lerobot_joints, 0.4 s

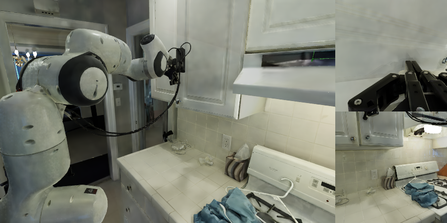R joints 54 -3 -35 -100 -11 153 -96, 697 220 615, 80 21 -57, -45 -41 -79, 0. Camera -34 -443 698, 68 69 -26, 71 -70 0
{"j1.pos": 54.2, "j2.pos": -3.1, "j3.pos": -35.2, "j4.pos": -100.1, "j5.pos": -10.9, "j6.pos": 152.9, "j7.pos": -95.5, "grip.pos": 0}

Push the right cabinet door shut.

{"j1.pos": 51.5, "j2.pos": 5.7, "j3.pos": -36.0, "j4.pos": -92.1, "j5.pos": -4.6, "j6.pos": 153.6, "j7.pos": -99.5, "grip.pos": 1}
